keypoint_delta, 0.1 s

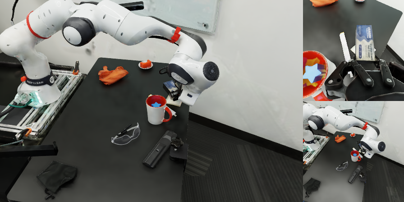R 124 744 961, -24 77 60, 91 -3 41, 51. Camera 819, 0 63 78, 100 0 0

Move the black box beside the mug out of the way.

R506524500535494523461498488
